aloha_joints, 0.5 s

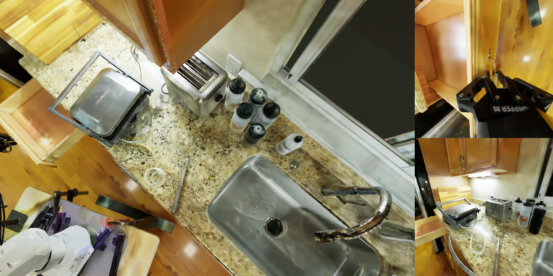R joints 60 63 16 -82 -58 122 43, 283 595 -116, 46 -24 -85, -80 30 -52, 26. Camera 388 -459 1001, 23 8 -97, 34 -94 0
[1.052, 1.098, 0.285, -1.436, -1.019, 2.137, 0.746, 0.31]

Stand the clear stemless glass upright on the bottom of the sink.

[0.793, 0.768, 0.477, -1.657, -0.716, 2.087, 0.428, 0.94]
